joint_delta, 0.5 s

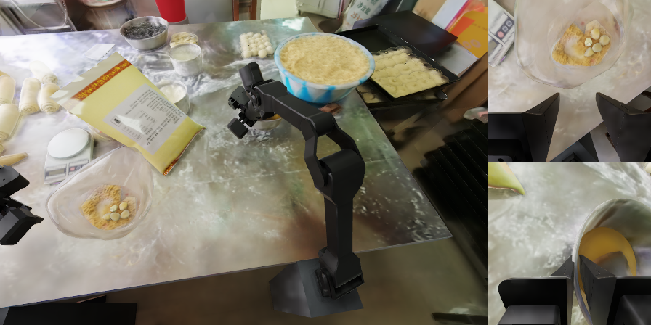R joints 16 122 102 -36 4 -27, 527 -311 117, 56 9 -83, 58 -75 31, 3. L joints -40 85 76 -69 0 0, 228 258 170, 16 -14 -98, -64 -77 0, 46. Camera -17 -216 664, 54 -8 -84, -14 -99 0

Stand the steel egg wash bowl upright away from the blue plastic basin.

R573278222553499504497 L500500500500500500499
